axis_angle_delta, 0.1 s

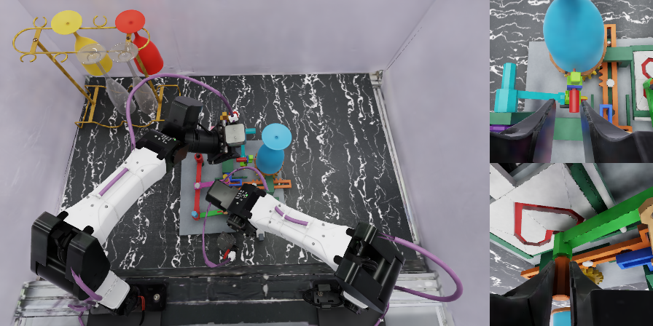R 239 -43 70, 9 -5 -99, 51 86 0, 15. L 371 0 182, 11 -86 -49, -99 -7 -11, 26. Camera 73 -3 839, 37 -2 -93, -2 -100 1

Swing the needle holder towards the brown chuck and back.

right position: 0.4 0.4 0.1; rotation: 0.45 -0.89 -0.05 1.4; gripper: 0.0
left position: 0.0 0.0 0.0; rotation: 0.39 0.43 -0.81 0.1; gripper: 2.6
